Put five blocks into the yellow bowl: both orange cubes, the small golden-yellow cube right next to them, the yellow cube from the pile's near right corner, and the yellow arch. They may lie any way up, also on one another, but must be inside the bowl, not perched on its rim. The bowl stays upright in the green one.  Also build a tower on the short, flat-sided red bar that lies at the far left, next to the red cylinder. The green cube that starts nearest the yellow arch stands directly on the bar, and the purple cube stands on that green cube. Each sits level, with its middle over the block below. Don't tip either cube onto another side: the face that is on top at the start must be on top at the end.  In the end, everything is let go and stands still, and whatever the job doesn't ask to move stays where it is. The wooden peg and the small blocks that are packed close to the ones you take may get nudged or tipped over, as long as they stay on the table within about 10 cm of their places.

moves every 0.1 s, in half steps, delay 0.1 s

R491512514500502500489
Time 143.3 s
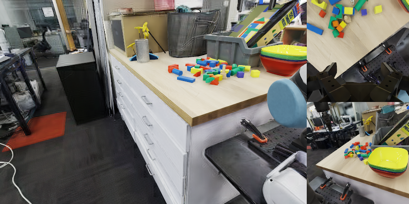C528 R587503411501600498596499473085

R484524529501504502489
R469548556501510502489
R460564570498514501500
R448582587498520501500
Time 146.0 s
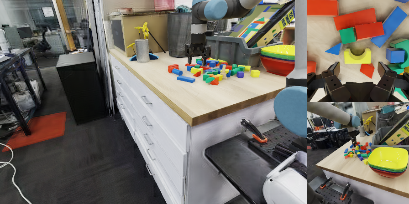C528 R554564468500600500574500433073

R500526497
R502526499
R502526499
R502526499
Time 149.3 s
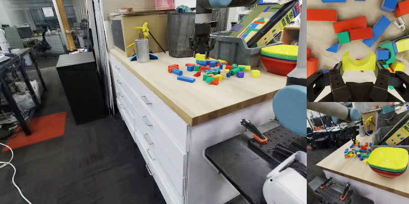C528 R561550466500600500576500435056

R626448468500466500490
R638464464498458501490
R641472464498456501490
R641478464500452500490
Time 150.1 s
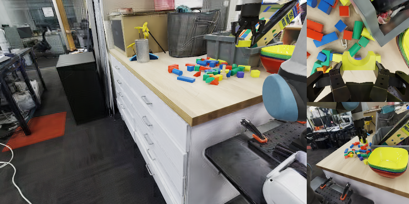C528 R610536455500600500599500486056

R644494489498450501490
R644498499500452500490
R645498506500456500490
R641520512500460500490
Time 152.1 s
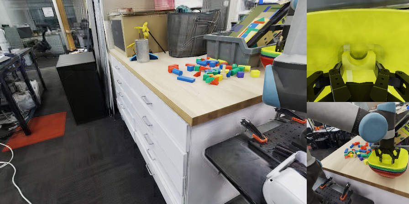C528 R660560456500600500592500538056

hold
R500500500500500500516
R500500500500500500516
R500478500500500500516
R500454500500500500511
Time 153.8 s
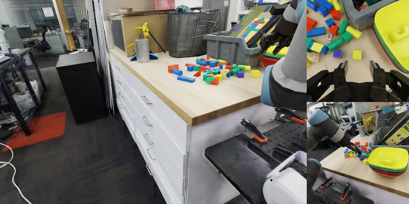C528 R622545431503584554600500495043

R496532498
R497514500
hold
hold
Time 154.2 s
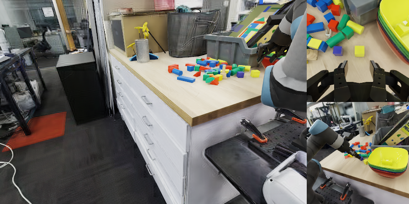C528 R620551430503583556600500494043

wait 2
R502514513
R506532528
R506562545
R506580555
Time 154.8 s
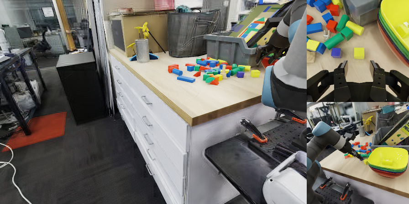C528 R621555434503583556600500494043

R503576548
R500562537
R501538524
R500530520
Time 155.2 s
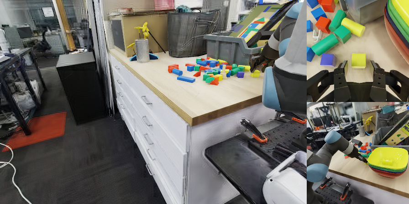C528 R622567442503583556600500494043

R502512509
R500506503
R500498500
R499498498
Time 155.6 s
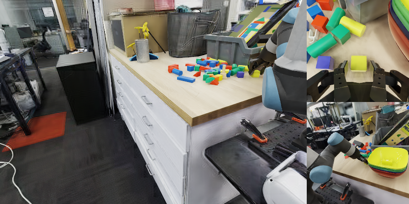C528 R622570444503583556600500494043

R499498498500502500460
R500498500500502500460
R500500500500500500460
R500500500500500500473
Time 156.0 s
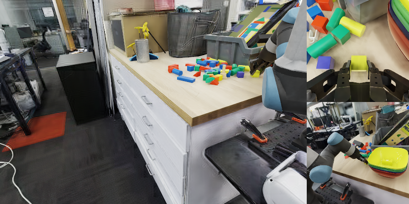C528 R622570444504583556600500493028

R500500500500500500472
R500500500500500500473
hold
hold
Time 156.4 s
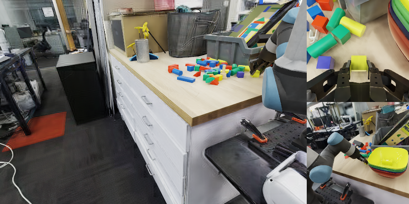C528 R622570444503583556600500494028

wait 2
R501488492
R500476483
R498456471
R497446462
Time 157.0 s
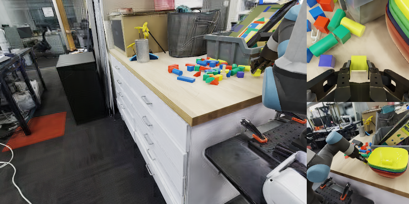C528 R622567442503583555600500494028

R496432455
R496428451
R498440461
R498454471
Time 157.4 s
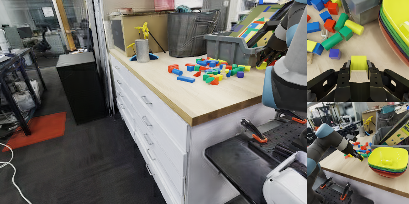C528 R621555434503583555600500494028

R500478487
R499488496
hold
hold
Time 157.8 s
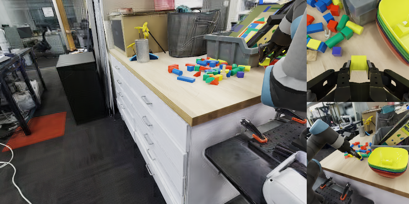C528 R621551431503583555600500494028

hold
R501474502
R501450502
R515410506494492499490
R530390513490484500490
R577412532482472499490
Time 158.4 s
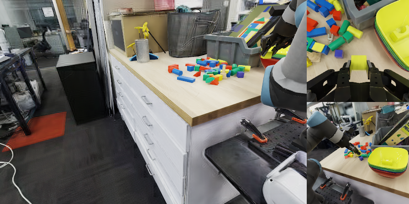C528 R622541431502584554600500497028

R615454546479466498490
R642492556475462496490
R644498555475462496490
R642512556476464495490
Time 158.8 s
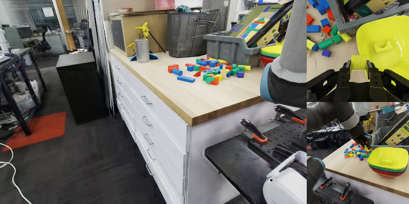C528 R643532440493591541598500518028

R640522557478466494490
R602568549484476495490
R567606540489484496490
R524616525496494498490
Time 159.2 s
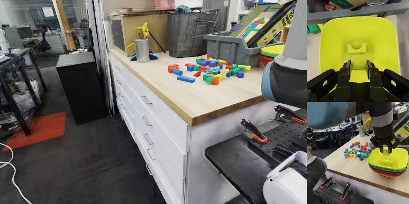C528 R665539450489596527593500537028

R506598515
R493568508
R496550505
R497524502
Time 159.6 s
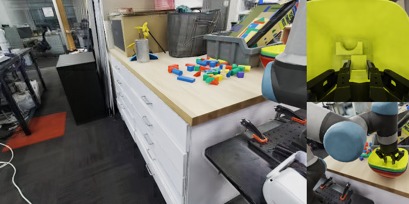C528 R667555453490596526592500538028

R497512500
R496504498
R496504498
R496504498
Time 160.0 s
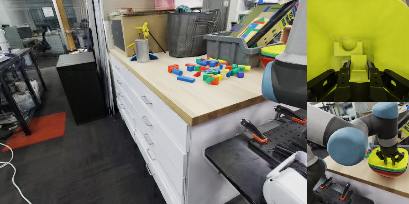C528 R667557453490596526592500538028

hold
hold
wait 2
R500500500500500500514
R500500500500500500513
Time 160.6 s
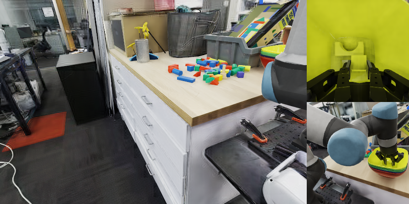C528 R667558453489596526592500538028

R504480495500500500513
R504460489500500500508
R506420481
R504394475
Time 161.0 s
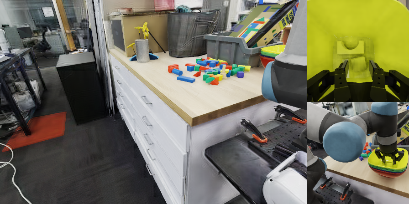C528 R667554451489596525592500539041

R462392473498480497491
R418408477495460496491
R375446486492436493491
R361472494491428492500
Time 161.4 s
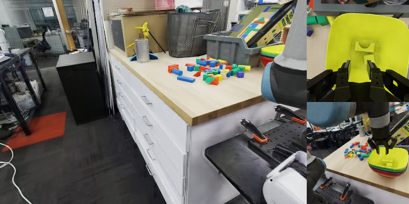C528 R657537447487597521585500553032

R353496498492416489500
R353498498492412489500
R354504495495408486500
R355510494495408486500
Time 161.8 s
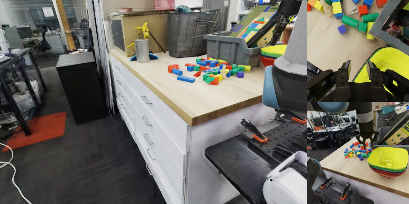C528 R630536446485599507546500589032

R356522488498408484500
R358528487498410484500
R358536484502418486500
R360542483502424489500
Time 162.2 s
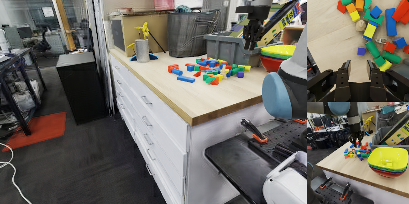C528 R604540443494600499489500599032

R375550484503440490500
R389552486502452493500
R422544489502476496500
R444534492502490499500
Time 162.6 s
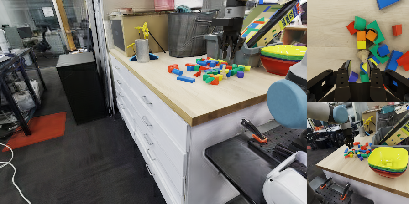C528 R581549441499600500454500589032

R475518496
R489508498
hold
hold
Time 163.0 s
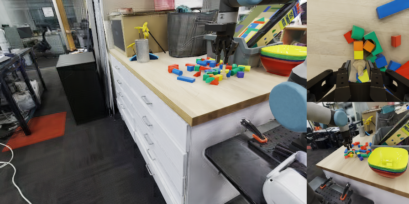C528 R576552440500600501452499588032

R500520500
R499538498
R498558497
R498562497
R499552498
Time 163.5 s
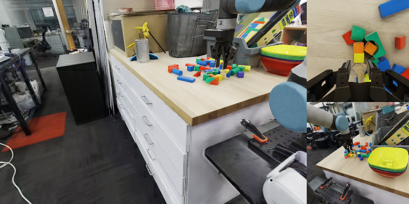C528 R576559440500600501452499588032

R500536500
R498524501
R500522500
R500520500
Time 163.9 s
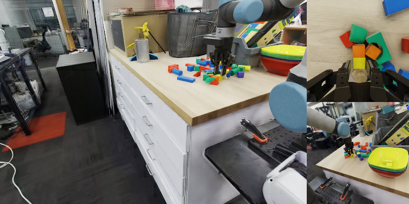C528 R576566440500600500452500588032

R500520500
R500512500
R500504500
hold
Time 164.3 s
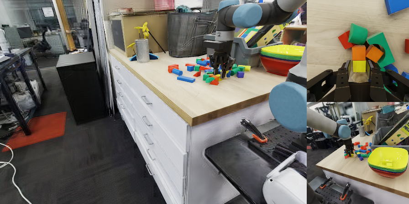C528 R576569439500600500452500588032

R500498500
R501496502500500500468
R501498502500500500468
R501498502500500500469
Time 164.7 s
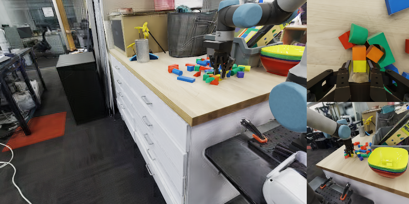C528 R576569439500600500452500588027

R500498500500500500476
R500498500500500500476
R501498502500500500476
hold
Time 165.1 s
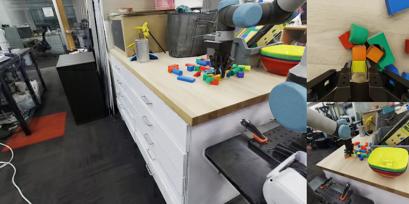C528 R576569439500600500452500588024

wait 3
R498482501
R498464501
R500430500
R500412500
R500416500
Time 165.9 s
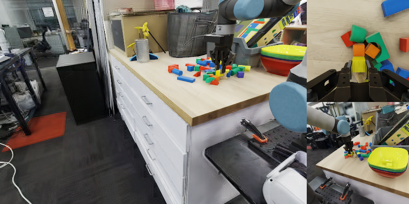C528 R576561439500600500452500588024

R498434501
R500466500
R500484500
hold
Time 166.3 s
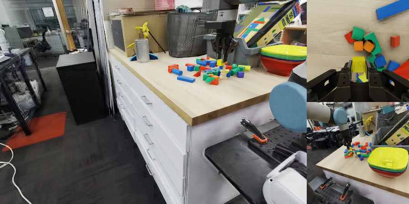C528 R576550440500600500452500588024

hold
R516484501
R532470503
R568450507
R590440507500502500490
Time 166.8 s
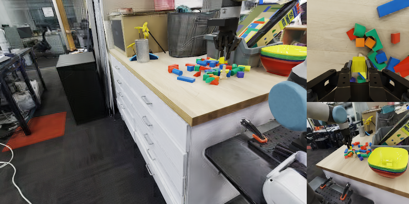C528 R580547440500600500452500588024

R620442510500504500490
R632452513500506500490
R644464515500506500490
R645468514500506500490
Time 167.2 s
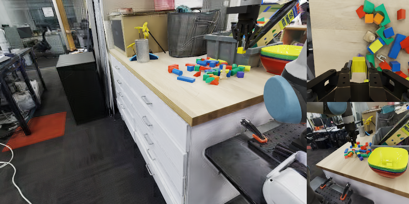C528 R601537442500600500455500589024

R647476512500506500490
R647480512500506500490
R647488512500506500490
R647494512500506500490
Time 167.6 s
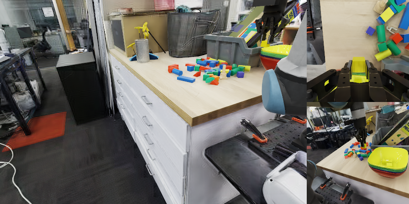C528 R628533444500600500458500591024

R644516512
R640532513500504500490
R600576510
R562608506
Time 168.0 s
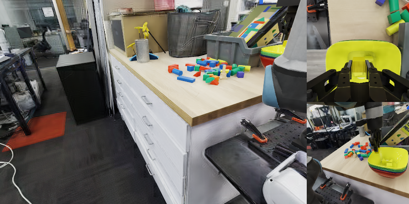C528 R654536446500600500461500592024

R521612502
R508592501
R499564498
R499548498
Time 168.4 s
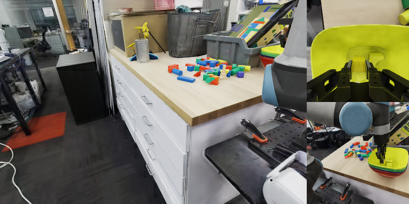C528 R659554447500600500461500592024

R499526498
R499514498
R499506498
R499504498
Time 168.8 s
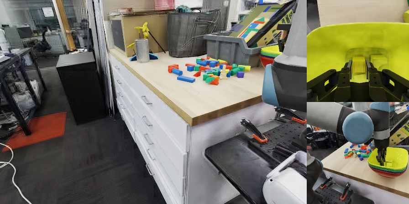C528 R659558447500600500461500592024

R499504498
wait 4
R500500500500502500514
R500500500500502500514
R500478500500500500514
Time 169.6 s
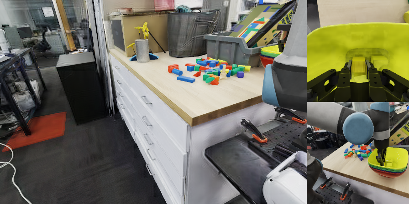C528 R659558447500600500461500592027

R500456500500500500508
R492414499
R486388498
R439390496502504499500
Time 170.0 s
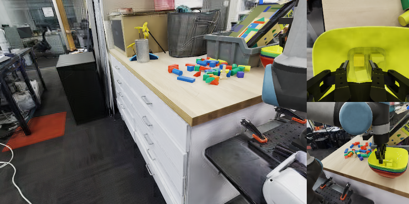C528 R658549446499600499462500592038

R398412491502506499500
R360454487502510499500
R354480485502512499500
R346506485502514499500
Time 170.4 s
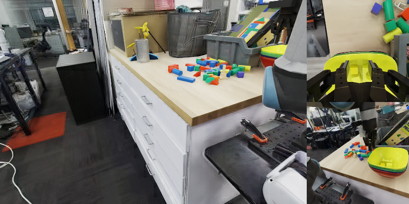C528 R640536445500600500466500594038

R345510484500514500500
R348520484500516500500
R350526483500516500500
R350536483503514500500
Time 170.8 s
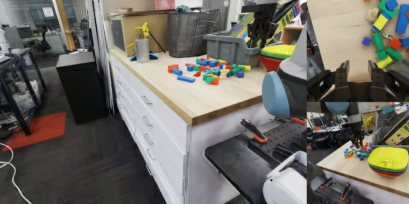C528 R611539442500600499475501597038

R351540482501512502500
R365548484500510500500
R379552486500508500500
R413546490
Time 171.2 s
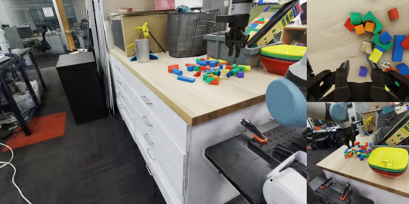C528 R585547439500600500482500598038

R437536492
R470518497
R486508498
hold
